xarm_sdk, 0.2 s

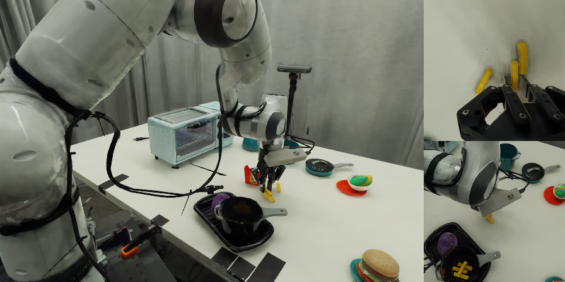R 635 80 15, 0 -1 -100, -94 34 -1, 25. Camera 26 -385 496, 57 73 -37, 79 -61 0
arm.set_servo_cartesian([635.0, 79.5, 15.4, -179.7, -0.2, -109.9])
arm.set_gripper_position(239)

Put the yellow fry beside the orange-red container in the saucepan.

arm.set_servo_cartesian([634.8, 80.8, 18.4, -180.3, -0.3, -109.1])
arm.set_gripper_position(246)
